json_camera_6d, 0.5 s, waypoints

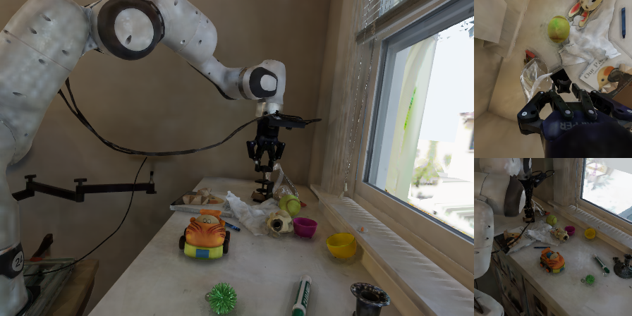R 92 36 905, -7 99 13, -90 -1 -44, 47. Camera 266, 8 -99 -14
{"arm": {"position": [0.092, 0.036, 0.905], "rotation": [0.429, 0.153, -0.890, -0.900, -0.007, -0.436], "gripper": 0.047}}

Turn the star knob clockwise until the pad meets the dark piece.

{"arm": {"position": [0.089, 0.035, 0.908], "rotation": [0.576, 0.158, -0.802, -0.813, 0.010, -0.582], "gripper": 0.045}}
